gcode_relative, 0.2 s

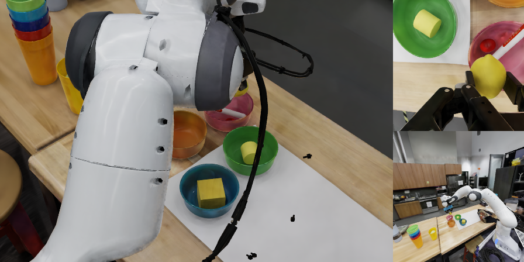R 662 252 129, -3 -25 -97, 27 93 -25, 41. Camera -161 -266 965, 56 42 -71, 60 -80 0

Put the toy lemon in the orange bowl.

G91 G1 X-26.4 Y14.2 Z9.6 A2.8 B-0.8 C0.0 S0.9
